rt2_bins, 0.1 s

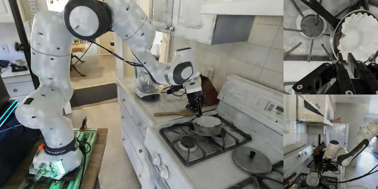R 641 152 149, 35 -9 -93, 76 61 23, 15. Camera 327 -501 617, 2 88 -48, 100 -1 2

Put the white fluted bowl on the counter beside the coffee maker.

0 131 129 116 126 126 128 212
